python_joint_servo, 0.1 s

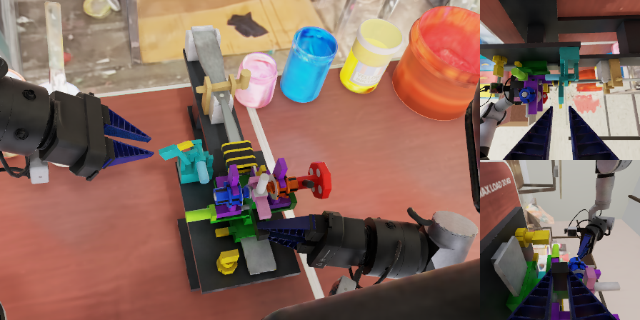R joints 0 -33 29 -93 -137 47 60, 289 -3 206, 29 96 0, 0 0 100, 20. L joints -45 46 -12 -64 104 91 -6, 429 146 269, -2 -80 -60, 100 -4 1, 24. Camera 38 198 856, 49 -26 -83, -28 -95 14
right.servo_j([-0.003, -0.580, 0.506, -1.631, -2.385, 0.819, 1.040])
right.gripper.move(0.020)
left.servo_j([-0.789, 0.802, -0.213, -1.124, 1.810, 1.590, -0.112])
left.gripper.move(0.024)

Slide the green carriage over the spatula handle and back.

right.servo_j([-0.041, -0.572, 0.500, -1.596, -2.391, 0.824, 1.051])
right.gripper.move(0.000)
